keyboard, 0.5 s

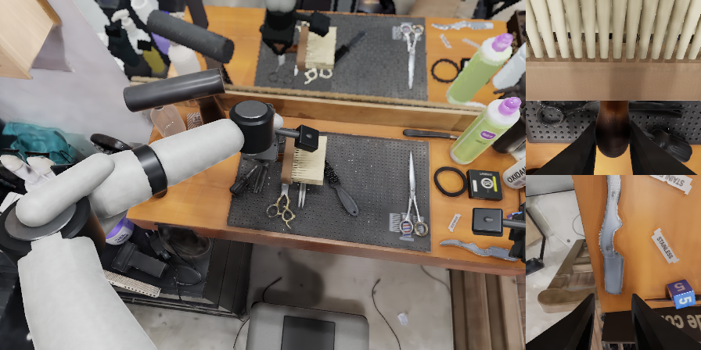R 413 665 129, 3 100 -2, 26 1 97, 29. L -46 680 335, -3 100 -1, -12 -1 -99, 26. Camera 726, -6 92 39, 100 7 0

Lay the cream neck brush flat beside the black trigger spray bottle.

L> r14 w1 x26
